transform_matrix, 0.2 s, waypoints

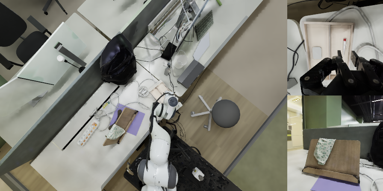R 333 -557 145, -2 -2 -100, 19 98 -2, 30. Camera 484 -412 1295, 4 -5 -100, -77 -64 0
matrix: -0.981 0.194 -0.016 0.333 0.194 0.981 -0.018 -0.557 0.012 -0.021 -1.000 0.145; gripper: 0.030

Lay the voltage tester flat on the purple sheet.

matrix: -0.983 0.184 -0.001 0.337 0.184 0.983 0.001 -0.561 0.001 0.000 -1.000 0.146
